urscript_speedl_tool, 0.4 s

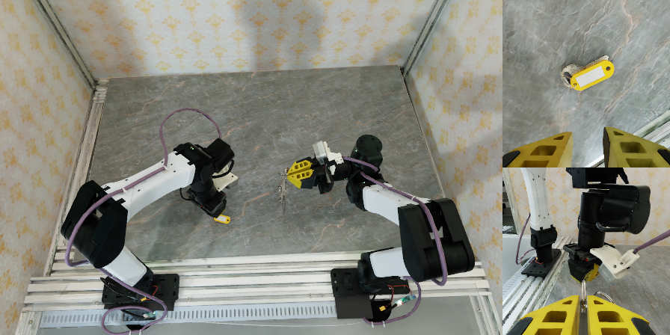R 85 754 389, -99 0 -14, -14 1 99, 3. L -125 892 358, 8 99 -10, 77 -12 -62, 20. Camera 975, -2 88 48, 100 2 0

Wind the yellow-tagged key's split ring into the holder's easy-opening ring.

speedl(in_tool([0.003, -0.003, 0.000, 0.02, 0.01, -0.02]), a=5) # right
rq_move(255) # right
speedl(in_tool([-0.003, 0.002, 0.015, 0.07, 0.03, -0.01]), a=5) # left
rq_move(200) # left
